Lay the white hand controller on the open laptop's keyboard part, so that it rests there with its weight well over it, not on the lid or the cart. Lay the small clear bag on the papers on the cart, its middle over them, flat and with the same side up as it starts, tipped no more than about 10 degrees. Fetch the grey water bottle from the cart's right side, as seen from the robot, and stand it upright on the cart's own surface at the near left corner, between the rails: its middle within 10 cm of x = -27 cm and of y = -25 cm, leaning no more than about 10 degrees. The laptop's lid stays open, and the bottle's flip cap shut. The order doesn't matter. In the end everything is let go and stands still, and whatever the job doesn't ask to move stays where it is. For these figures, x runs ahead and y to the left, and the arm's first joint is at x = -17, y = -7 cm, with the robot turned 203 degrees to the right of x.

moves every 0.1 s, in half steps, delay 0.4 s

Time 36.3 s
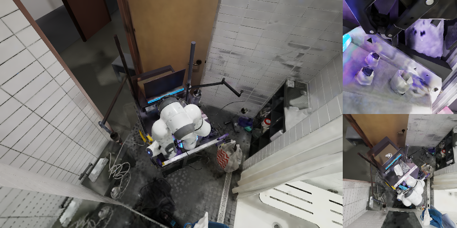C557 R505817388551565556575499434073e505661347

R498520518
R496520514
R496522512
R495522510
R493524511
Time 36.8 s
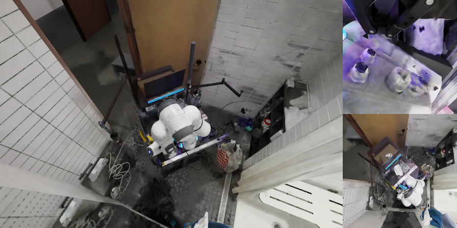C557 R505818390551565557575499434073e504662346

R493524509
R493520511
R493518511
R500500500500500500500
hold
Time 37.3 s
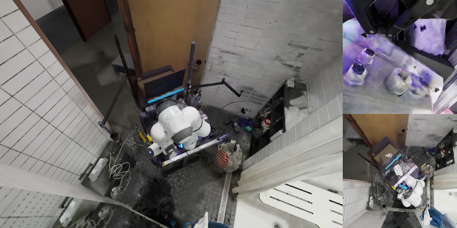C557 R506820390551565557575499434073e503663344

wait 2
R499500504
R499500509
R499500509500500500460
R499500509500500500460
R499500509500500500460
R496500506498498501460
R496500506498498501460
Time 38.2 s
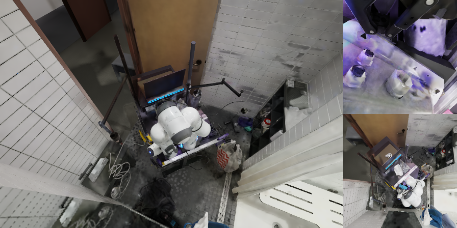C557 R506820390551565557575499434072e502664344

R496500506498498501460
R496500506498498501460
R496500506
R496500506
R496500506
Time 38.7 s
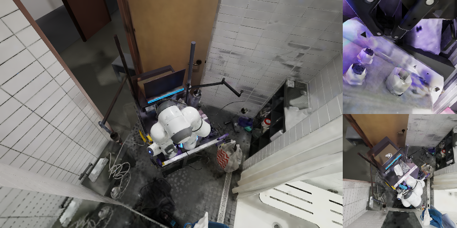C557 R506820391551564557575499433060e502663344

R497502503
R483498481
R468496458
R452492436
R443488418
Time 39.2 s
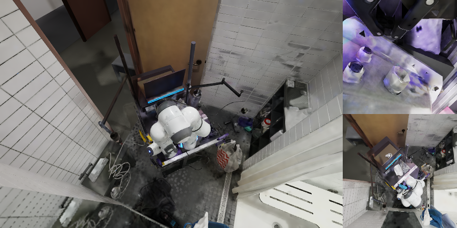C557 R506820391552564556574499433060e502663345

R448486419
R452478417506502498490
R460472423506502498490
R464470428506504498490
R470470434506504498490
